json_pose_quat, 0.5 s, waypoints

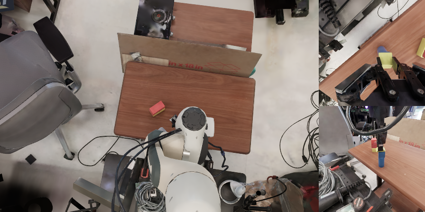R 458 23 118, 0 1 -100, 60 80 1, 29. Camera 314 94 1239, 20 4 -98, 18 -98 0
{"arm": {"position": [0.458, 0.023, 0.118], "rotation": [0.002, -0.314, -0.949, -0.005], "gripper": 0.029}}

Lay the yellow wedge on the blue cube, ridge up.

{"arm": {"position": [0.464, 0.024, 0.113], "rotation": [0.001, -0.316, -0.949, 0.002], "gripper": 0.000}}
